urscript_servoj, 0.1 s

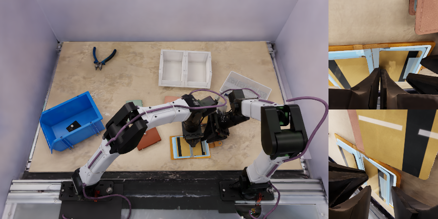R joints 5 98 45 -36 -44 3, 209 -166 25, -5 69 -73, 2 -73 -69, 30. L joints -60 132 107 -59 4 -63, 190 -110 19, -2 -12 -99, 5 -99 12, 0. Camera -162 10 959, 48 0 -88, 0 -100 0
servoj([0.0808, 1.7100, 0.7926, -0.6341, -0.7635, 0.0457]) # right
rq_move(165) # right
servoj([-1.0457, 2.3100, 1.8655, -1.0238, 0.0620, -1.1009]) # left
rq_move(255) # left

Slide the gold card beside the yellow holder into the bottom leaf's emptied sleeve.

rq_move(163) # right
servoj([-1.0344, 2.3152, 1.8581, -1.1007, 0.0436, -1.0895]) # left
